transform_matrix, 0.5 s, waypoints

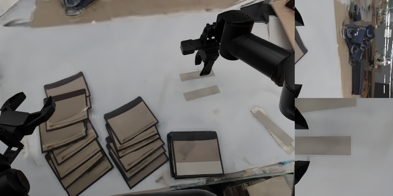R 604 -310 52, 0 0 -100, 100 7 0, 57. L 474 322 207, 93 -28 -25, -28 -96 2, 94. Camera 149 4 720, 45 -6 -89, -14 -99 0
right matrix: -0.067 0.998 0.000 0.604 0.998 0.067 -0.001 -0.310 -0.001 0.000 -1.000 0.052; gripper: 0.057
left matrix: 0.245 -0.282 0.928 0.474 -0.053 -0.959 -0.277 0.322 0.968 0.018 -0.250 0.207; gripper: 0.094

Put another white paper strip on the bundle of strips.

right matrix: -0.069 0.998 0.002 0.605 0.998 0.069 -0.002 -0.309 -0.002 0.002 -1.000 0.003; gripper: 0.058
